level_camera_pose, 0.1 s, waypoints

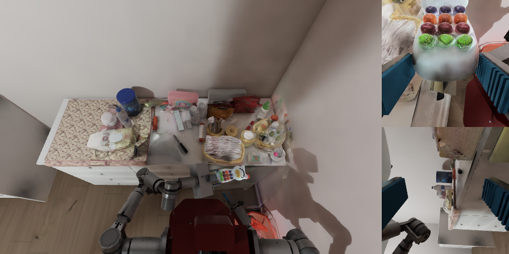R 166 1050 157, -51 -2 86, 4 100 5, 74. L 109 928 219, 67 70 26, 16 20 -97, 60. Camera 1128, -2 88 48, 100 2 0
R541762289449498586504600505074 L527732305567570526516520403060

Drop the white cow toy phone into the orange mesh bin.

R547745291457481588483598513074 L527732305566570526517520403020
